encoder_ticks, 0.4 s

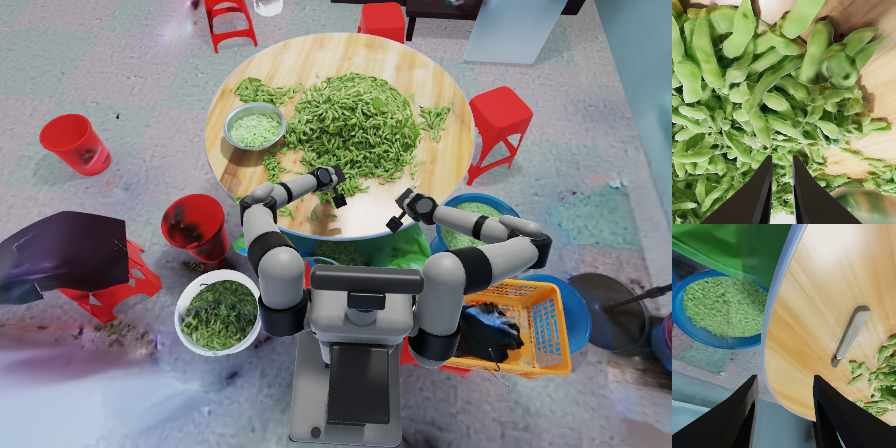R joints -54 53 -79 -107 -51 17 -62, 455 -195 116, 35 -23 -91, 68 73 8, 34. L joints -56 19 -77 -62 -57 -3 -44, 584 110 81, 49 9 -87, -43 89 -15, 12. Camera -199 39 1219, 47 3 -88, 6 -100 0
1433,2647,1149,828,1466,2247,1342,34,1406,2267,1175,1345,1404,2019,1552,12

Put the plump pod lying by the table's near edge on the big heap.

1433,2647,1149,828,1466,2247,1342,36,1368,2387,1104,1187,1481,2023,1512,32
